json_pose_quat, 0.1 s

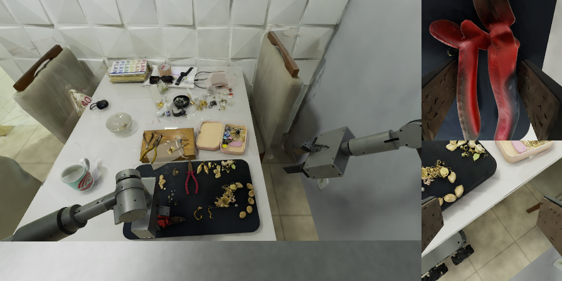R 439 -266 170, 33 47 -82, 82 -58 0, 78. L 297 186 25, 0 0 -100, -100 -3 0, 46. Base. Head 0 52. Camera 85 1 720, 62 0 -78, 0 -100 -1
{"right": {"position": [0.439, -0.266, 0.170], "rotation": [0.140, -0.846, -0.439, -0.269], "gripper": 0.078}, "left": {"position": [0.297, 0.186, 0.025], "rotation": [0.001, -0.718, 0.696, 0.000], "gripper": 0.046}, "base": [0.000, 0.000, 0.000], "head": [0.000, 0.900]}

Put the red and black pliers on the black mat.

{"right": {"rotation": [0.140, -0.846, -0.440, -0.268]}, "left": {"position": [0.297, 0.186, 0.023], "rotation": [0.000, -0.719, 0.695, 0.000], "gripper": 0.035}, "head": [0.000, 0.899]}
